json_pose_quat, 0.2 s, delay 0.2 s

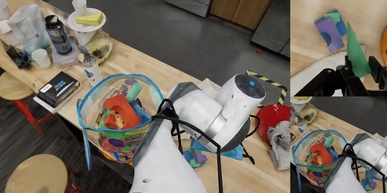R 468 -70 215, 2 11 -99, -18 98 11, 32. Camera 147 -10 882, 50 22 -83, 41 -91 0
{"arm": {"position": [0.468, -0.070, 0.215], "rotation": [0.015, -0.089, 0.994, 0.056], "gripper": 0.032}}

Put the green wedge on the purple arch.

{"arm": {"position": [0.465, -0.092, 0.168], "rotation": [0.032, -0.060, 0.997, 0.021], "gripper": 0.000}}
